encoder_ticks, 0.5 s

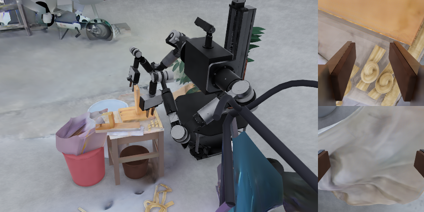R joints 123 -66 -86 -114 31 133 11, 403 -464 355, 23 2 -97, 0 -100 -3, 74. L joints -148 -90 152 -108 -60 113 -16, 443 132 503, 5 -19 -98, -96 -26 1, 29. Camera 868 1477 1529, -28 -78 -56, -94 34 0
3450,1298,1064,751,2403,3558,2169,74,368,1020,3773,815,1370,3330,1872,29

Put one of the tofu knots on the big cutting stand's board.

3450,1298,1064,751,2403,3558,2169,74,354,1128,3737,833,1268,3258,2170,30
